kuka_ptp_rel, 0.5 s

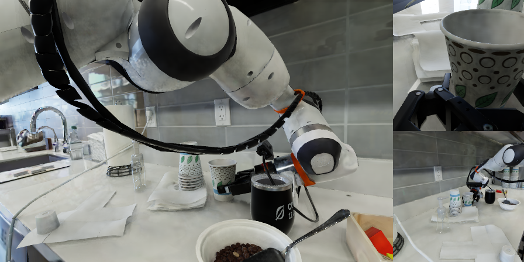R joints -16 62 0 -68 50 71 39, 590 50 39, -40 87 -28, 91 42 -2, 73. Camera 130 -317 268, 70 71 -9, 71 -71 -6

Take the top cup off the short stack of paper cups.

PTP_REL {A1 0.07, A2 -0.03, A3 -0.06, A4 -0.02, A5 0.11, A6 0.01, A7 -0.02}
GRIP(72.6)
